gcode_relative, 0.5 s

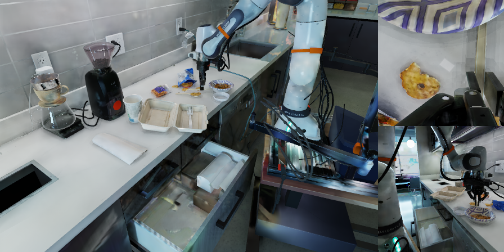R 503 -117 36, 2 -1 -100, -36 93 -2, 9. Camera 173 1139 630, 26 -79 -56, -95 -31 0

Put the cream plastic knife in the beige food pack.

G91 G1 X-17.4 Y95.5 Z25.7 A0.1 B0.1 C27.7 S0.0
